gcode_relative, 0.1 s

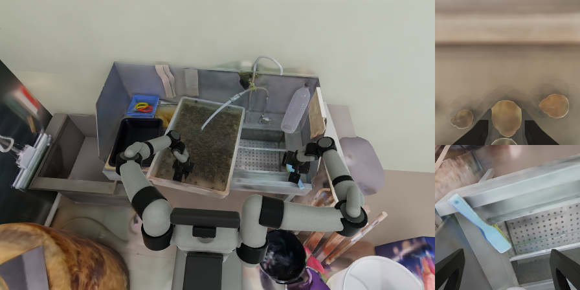R 328 -373 277, 0 -1 -100, 32 95 0, 70. L 328 146 113, -37 7 -93, 18 98 0, 23. Camera -152 -21 1277, 51 0 -86, 4 -100 3

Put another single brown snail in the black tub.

T1 G91 G1 X0.0 Y0.0 Z0.0 A0.0 B0.0 C0.0 S69.9
T2 G91 G1 X1.1 Y0.7 Z3.4 A0.0 B0.0 C0.0 S0.0
